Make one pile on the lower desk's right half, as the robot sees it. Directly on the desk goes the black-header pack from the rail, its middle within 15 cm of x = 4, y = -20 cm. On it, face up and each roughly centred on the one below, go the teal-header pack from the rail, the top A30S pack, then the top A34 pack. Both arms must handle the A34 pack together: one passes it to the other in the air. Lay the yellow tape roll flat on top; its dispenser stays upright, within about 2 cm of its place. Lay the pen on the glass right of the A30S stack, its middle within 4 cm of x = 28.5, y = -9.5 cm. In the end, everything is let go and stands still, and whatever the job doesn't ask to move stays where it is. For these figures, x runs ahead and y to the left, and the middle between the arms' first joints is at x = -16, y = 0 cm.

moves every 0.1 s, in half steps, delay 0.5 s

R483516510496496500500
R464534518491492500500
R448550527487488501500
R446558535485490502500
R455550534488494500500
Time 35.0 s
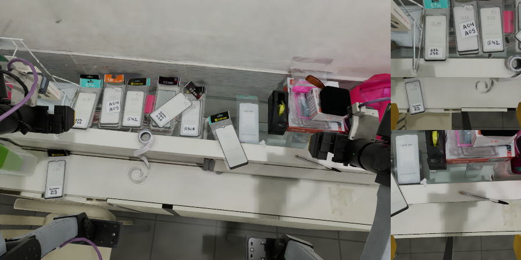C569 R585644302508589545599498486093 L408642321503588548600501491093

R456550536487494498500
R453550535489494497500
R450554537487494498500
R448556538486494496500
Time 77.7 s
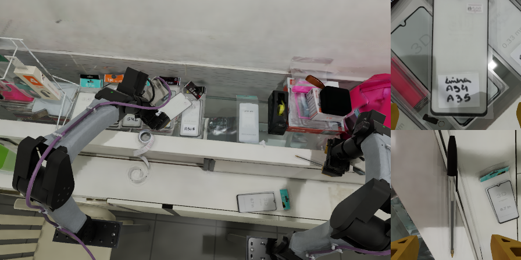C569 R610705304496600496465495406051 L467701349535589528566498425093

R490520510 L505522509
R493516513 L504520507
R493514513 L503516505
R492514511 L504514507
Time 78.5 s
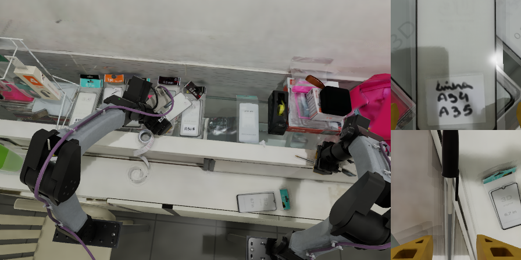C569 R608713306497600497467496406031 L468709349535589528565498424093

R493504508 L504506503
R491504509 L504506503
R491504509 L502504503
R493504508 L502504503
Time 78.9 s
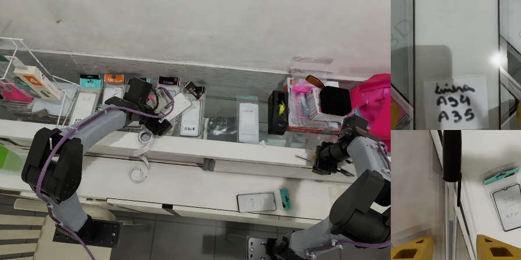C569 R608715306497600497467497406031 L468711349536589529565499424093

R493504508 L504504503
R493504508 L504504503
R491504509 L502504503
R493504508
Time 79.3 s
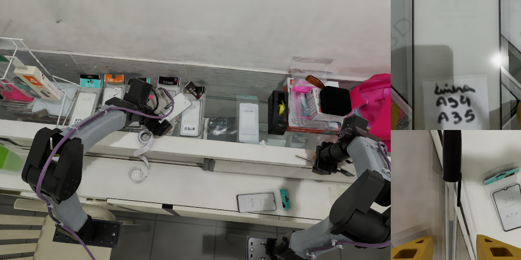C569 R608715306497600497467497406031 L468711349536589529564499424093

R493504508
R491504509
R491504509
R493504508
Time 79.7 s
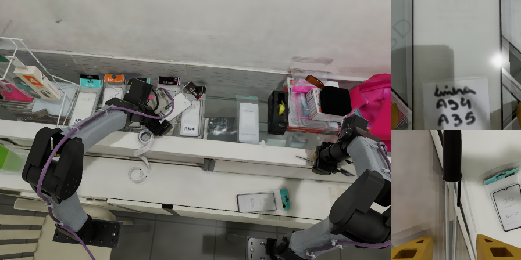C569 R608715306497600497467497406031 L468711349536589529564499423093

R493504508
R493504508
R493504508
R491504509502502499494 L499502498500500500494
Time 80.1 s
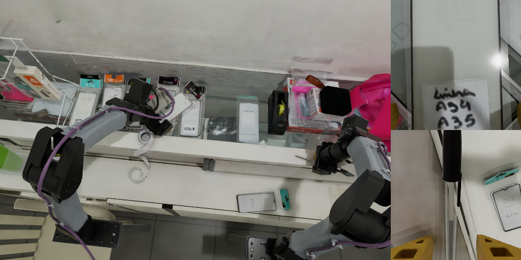C569 R608715306497600497467497406031 L469712350537588529564499423093

R493504508502502499494 L499502498500500500494
R492504507500502500489 L499500498501500502489
R490504503499502503489 L497500499501498502489
R491502500499500503489 L497500499501498502489
R491502496497500504491 L496500500501498502489
R491502496497500504493 L495500498499498503489
R493502495497500504495 L495500498499498503489
R493502495497500504495 L495500498499498503494
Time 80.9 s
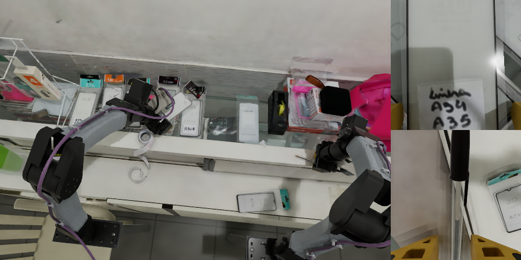C569 R608715307499600499466499406017 L469712349538588529563498423079

R493502495497500504495 L496500497499498503494
R493502495497500504495 L496500497498500501494
R493502495497500504504 L497500499498500501504
R493502495
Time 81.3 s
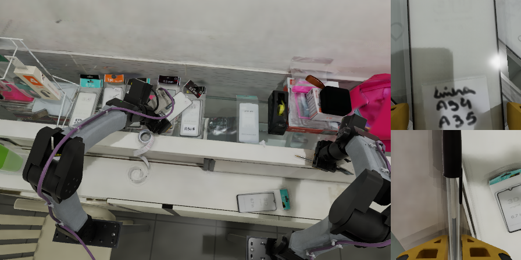C569 R608715308499600499466499406006 L469712350538588529563498423074

R493502495
R493502495
R493502495
R493502495
R493502495
R493502495
R493484495 L499480498
R493466495 L500462500
R493440495497486504500 L497426499500492500500
R495414498499476503500 L498392501502486499500
R495400507503466501500 L474386494505478497500
R491396508506460499500 L456390490510476494500
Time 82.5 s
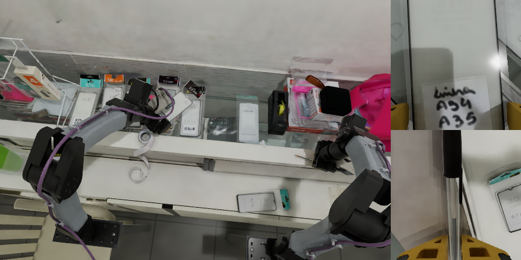C569 R608715308499600499465499406006 L469712350538588529563498423074

R484396504506458499500 L437406482509474492500
R487410501506468499500 L448440485506478494500
R481420506508468498500 L440464483502478495500
R470430508508466498500 L435474479504480495500
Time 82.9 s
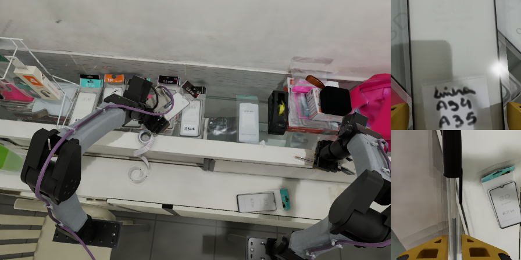C569 R607710307497600495471494404006 L466705348532590527567498426074

R459430514508462498500 L421472473504480495500
R469432515512468498500 L438464484508484493500
R460434518512466498500 L440460488511484491500
R447438520512464498500 L437464482510484494500
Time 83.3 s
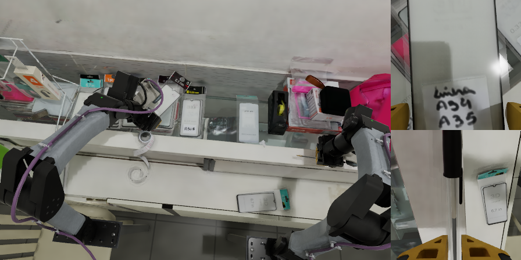C569 R605703308497600493486493401006 L458695345530589533574500433074

R441442522512462498500 L438470480509484492500
R435442527513460499500 L447468486510488494500
R432440529513458499500 L457476489510492494500
R441442526513464499500 L471480493509496495500
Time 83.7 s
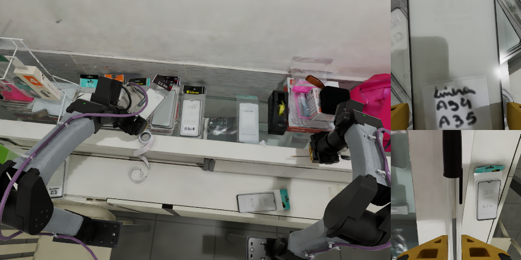C569 R598700309497600492502492400006 L446694341526590534581499441074

R436444529513460499500 L486482496508498493500
R433448528512460500500 L499478503509502492500
R444450527512464500500 L506478503509502492500
R440456531512462500500 L506478503509504492500
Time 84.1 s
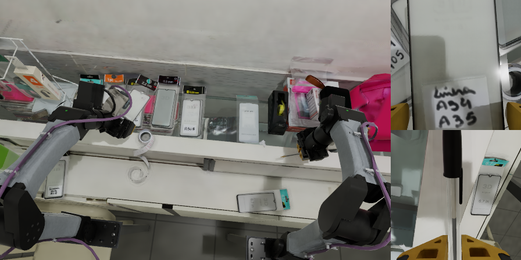C569 R588699312498600491519491402006 L437692337523590537586500448074

R439464534508460502500 L506476503511502491500
R447468532505464502500 L507476505511502491500
R443476537505460502500 L507478508510502494500
R439478539504458503500 L506484510509502495500
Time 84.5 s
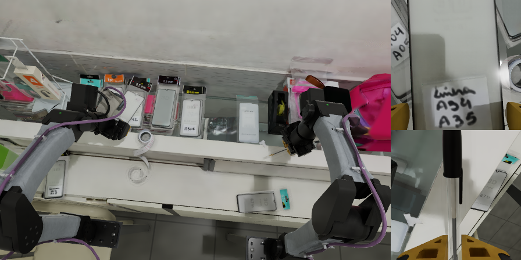C569 R576697316500600493538493408006 L433693336521591537587500450074

R449476536504462503500 L506492510507502496500
R444478543505460502500 L504494511505502497500
R442480544504458503500 L503494510
R449480540504462503500 L502496508
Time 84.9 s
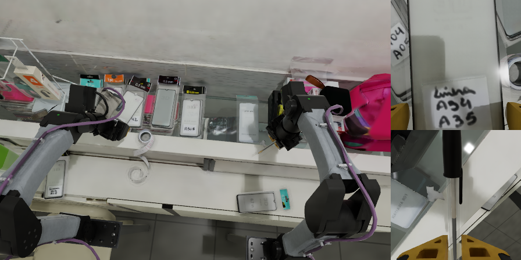C569 R565695321501600495556495417006 L433691335523589538587499450074

R447484544504460503500 L499496507
R445484545504458503500 L500498504
R453482542504462503500
R447484545504458503500
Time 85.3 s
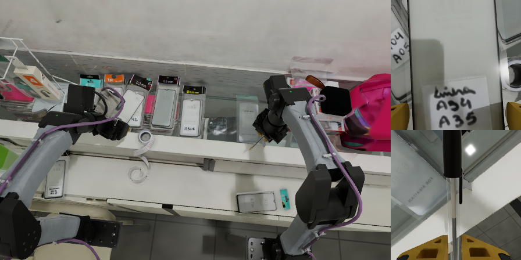C569 R555696327501600495571496430006 L434691336525589539586498449074

R445484545501456502500
R453482542502460503500
R445486537501456502500
R443488534499452503500
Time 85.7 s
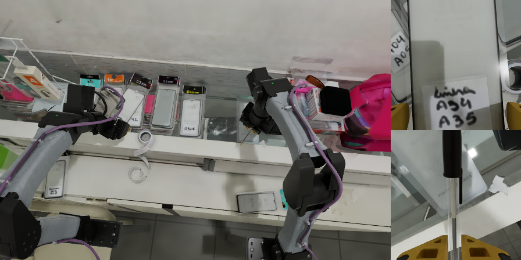C569 R547698333502600496581496442006 L434690336525588540586499449074

R456484527501460502500
R459498521499458503500
R462510514498456501500
R471526521499466503500
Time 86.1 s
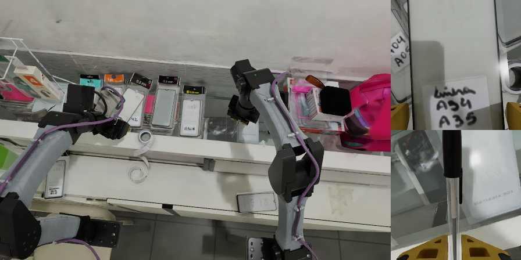C569 R537699342502600497592497461006 L434690337525588540586499449074

R479536516501476502500
R488534511501486502500
R492526518505490504500
R490520524507492505500
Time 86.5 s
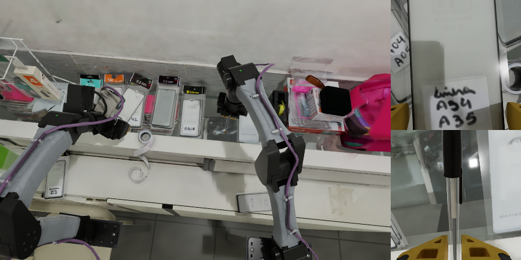C569 R528702347502600497598497479006 L434690337525588540586499449074

R490520524507494505500
R491518521507494505500
R491514521507494505500
R493512520507494505500
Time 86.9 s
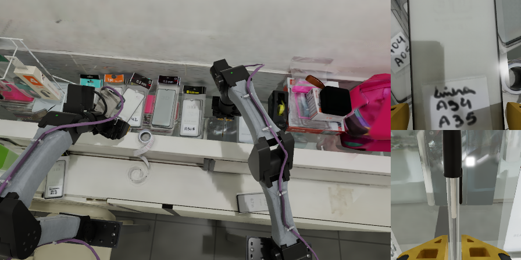C569 R526709347504600494599496487006 L434690337525588540586499449074

R491512521507496505500
R493512520507496505500
R492510518507496505500
R494504517506496503500
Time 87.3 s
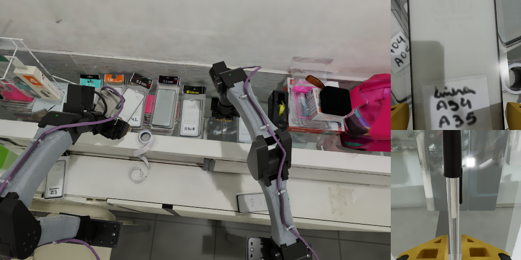C569 R526714348504600494599496487006 L434690337525588540586499449074

R494498517507496505500
R494494517507496505500
R494494517507496505500
R493494516507496505500
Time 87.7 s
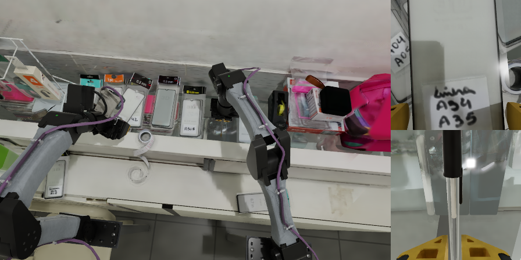C569 R526716349503600494599496487006 L434690337525588540586499449074

R493494513505496504500
R496494509504496503500
R497494506
R498492508
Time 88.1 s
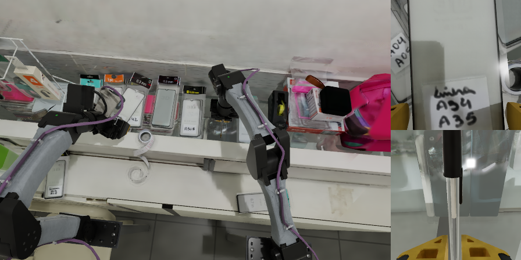C569 R525717349503600495599496488006 L434690337525588541586499449074

R498492508
R498494505
hold
hold
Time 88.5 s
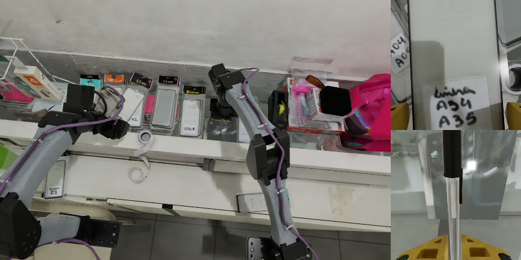C569 R525717350503600496599497489006 L434690337525588541586499449074

hold
R502500499500500500525
R501500497500500500525
R501500497500500500515
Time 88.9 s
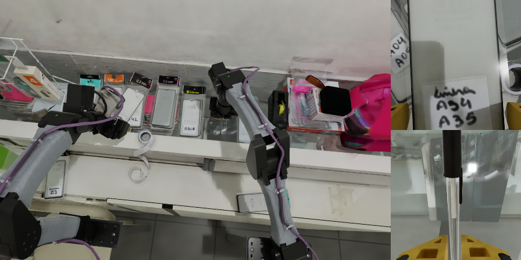C569 R525716351502600498599497490006 L434690337525588541586499449074

hold
R502472499
R502446499
R498406497509498500500
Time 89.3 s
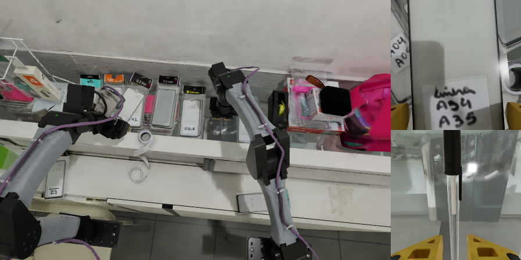C569 R525716351502600498599497490023 L434690337525588541586499449074

R498384488514498497500
R477402467513496495540
R451398466520496495540
R436402467527496494540
R426426475529500495523
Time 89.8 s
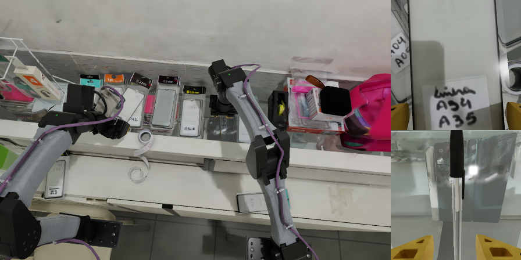C569 R524710354500600503599500490030 L434690337525588541586499449074

R427448484530504497514
R431462491530506497500
R454462503527508499500
R460458506528508501500
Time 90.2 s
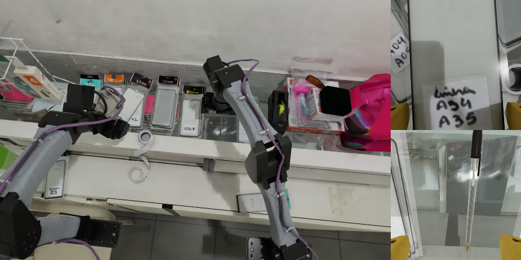C569 R516701348501600506600499495080 L434690337525588541586499449074

R467460507528510501500
R469462506528510501500
R466460505526508501500
R473454508525506504500
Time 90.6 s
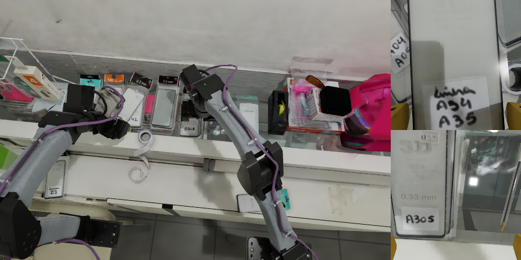C569 R503701343503599513600497499093 L434690337525588541586499449074

R484458512523508503500
R496464514520508503500
R499468514518508504500
R498470513517508502500
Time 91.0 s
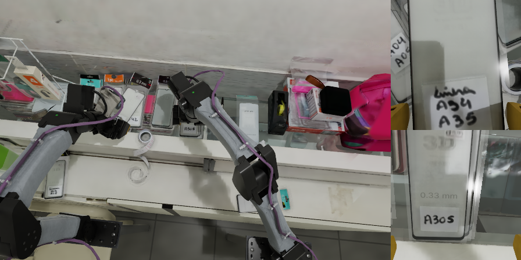C569 R498702342505598517600496499093 L434690337525588541586499449074

R497468511515506503500
R494466510516506505500
R496466509515506503500
R499462510515506503500
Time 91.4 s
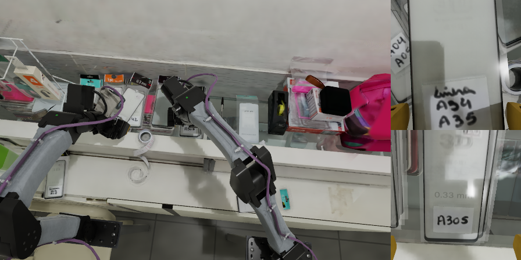C569 R495704341504598521600496499093 L434690337525588541586499449074

R500454512515506503500
R500454512515506503500
R501454511515506503500
R501454511515506503500
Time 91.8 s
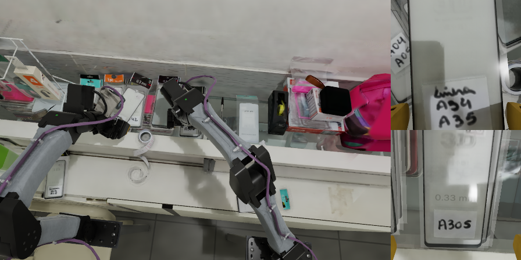C569 R494707341505598521600496498093 L434690337525588541586499449074

R503458510513506502500
R500470509510504501500
R500488504
hold
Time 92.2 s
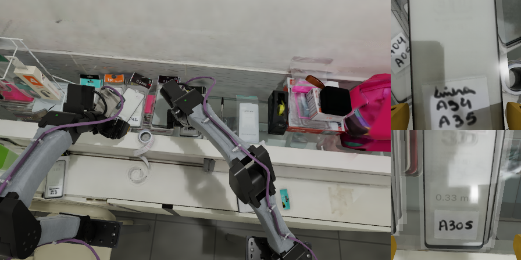C569 R494706341504597522600496498093 L434690337525588541586499449074

hold
hold
hold
hold
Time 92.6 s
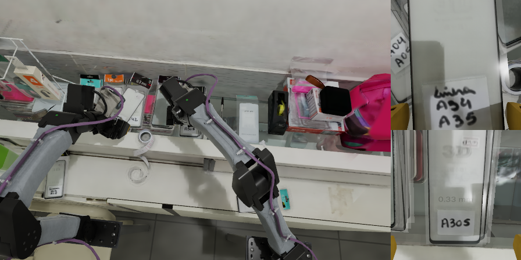C569 R494701343504596528600497495093 L434690337525588541586499449074

R502522503494500501500
R507540508489502501500
R509554511487504501500
R506568510485504502500
R506568510485504502500
R507568508483504503500
R505564509483504503500
R502558508486502503500
R501558506488502502500
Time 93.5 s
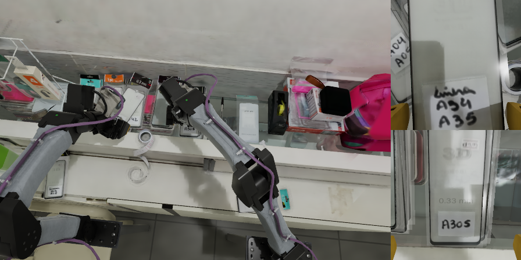C569 R494702343504596528600497495093 L434690337525588541586499449074

R503556501488502502500
R503558501488502502500
R504562500487502501500
R507566496487502501500
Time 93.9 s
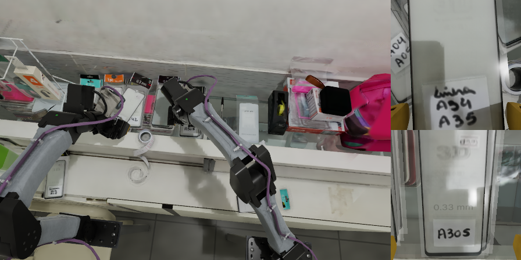C569 R495707344505597524600497494093 L434690337525588541586499449074

R509568495486502499500
R509564495486502499500
R509558495487502501500
R509558495487502501500
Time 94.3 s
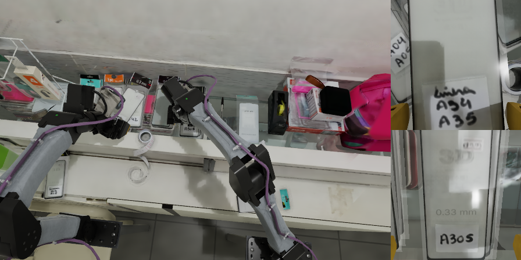C569 R494707345504597525600498494093 L434690337525588541586499449074

R510558494486502499500
R509554495486502499500
R509554495487502501500
R509546495488502500500
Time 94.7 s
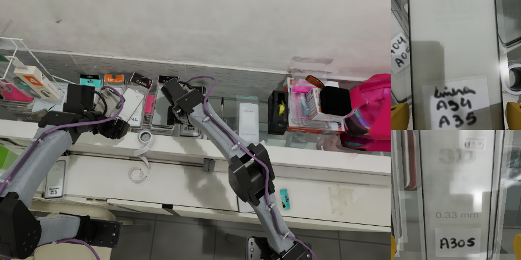C569 R494709345504597525600498494093 L434690337525588541586499449074

R504526495493500499500
R501510497
R498504497
hold
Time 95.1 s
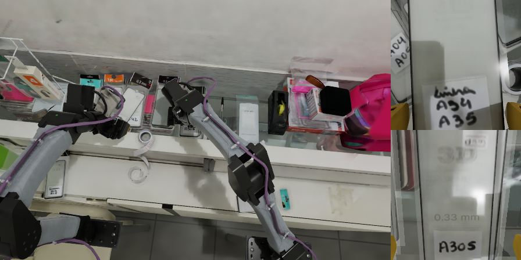C569 R494711345504597523600497493093 L434690337525588541586499449074

hold
hold
R499502498
R499504498
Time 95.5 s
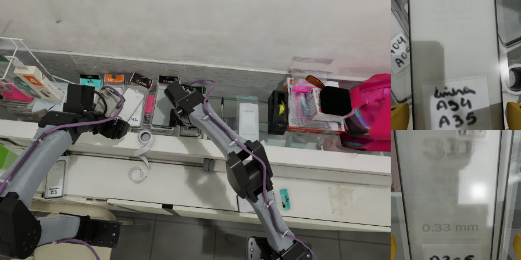C569 R495716345504598519600497493093 L434690337525588541586499449074

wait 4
R500500500500500500494
R500500500500500500494
R500500500500500500489
R500500500500500500489
R500500500500500500489
R500500500500500500489
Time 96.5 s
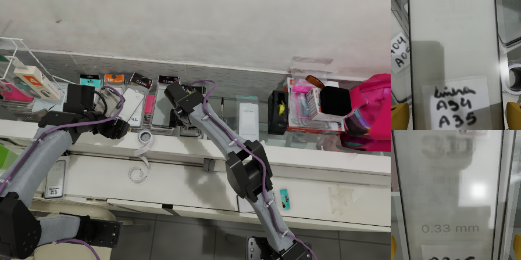C569 R495716345504598519600497493092 L434690337525588541586499449074

R500500500500500500489
R500500500500500500490
R500500500500500500494
R500500500500500500494
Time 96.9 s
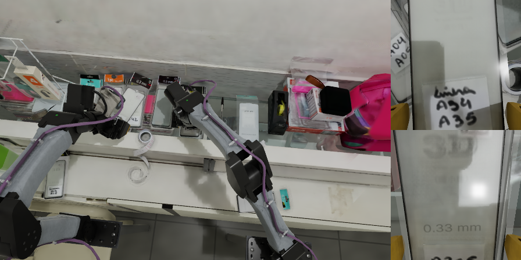C569 R495716345504598519600497493075 L434690337525588541586499449074

R500500500500500500494
R500500500500500500504
hold
hold
